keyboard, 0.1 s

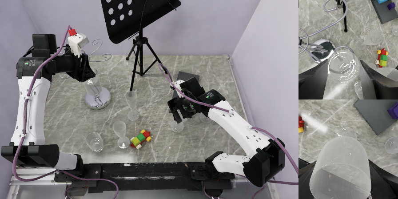R 164 790 408, -26 88 40, 84 0 54, 76. L -228 603 498, 57 57 59, 77 -11 -63, 55. Camera 966, 2 85 52, 100 -2 0

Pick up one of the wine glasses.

R> x20 L> d3 x16
